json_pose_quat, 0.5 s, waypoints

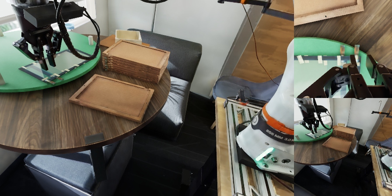R 717 158 104, -1 -1 -100, 11 99 -1, 24. Camera 295 485 391, 21 -74 -65, -93 -36 12
{"arm": {"position": [0.717, 0.158, 0.104], "rotation": [0.004, -0.055, -0.998, 0.003], "gripper": 0.024}}

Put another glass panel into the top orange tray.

{"arm": {"position": [0.718, 0.161, 0.061], "rotation": [0.000, -0.059, -0.998, -0.001]}}
